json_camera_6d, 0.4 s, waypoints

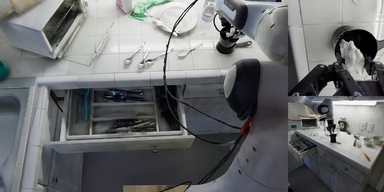R 376 -267 1057, 3 33 94, -3 -94 33, 38. Camera 1165, -1 -46 -89
{"arm": {"position": [0.376, -0.267, 1.057], "rotation": [-0.999, 0.036, 0.020, -0.027, -0.942, 0.334], "gripper": 0.038}}

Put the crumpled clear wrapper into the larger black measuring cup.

{"arm": {"position": [0.378, -0.278, 1.065], "rotation": [-0.999, 0.047, -0.017, -0.050, -0.943, 0.330], "gripper": 0.000}}
